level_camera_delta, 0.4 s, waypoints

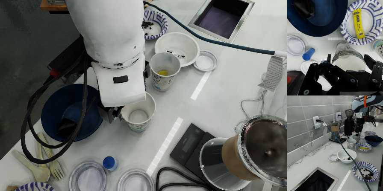R -34 421 191, 3 100 -2, 57 0 82, 88. Camera 540, 0 89 46, 100 0 0

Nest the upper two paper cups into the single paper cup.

R484497518496500493501
